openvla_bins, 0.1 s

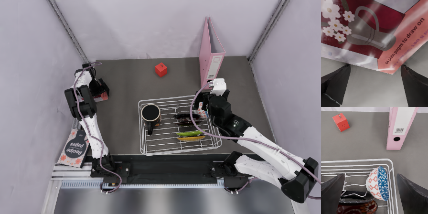R 212 -52 823, -6 -71 70, 100 -6 3, 88. L -382 -58 1131, -5 38 92, 80 -54 26, 87. Camera 964, -3 -48 -88

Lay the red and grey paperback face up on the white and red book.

128 128 128 128 128 128 255 128 126 125 128 128 128 255
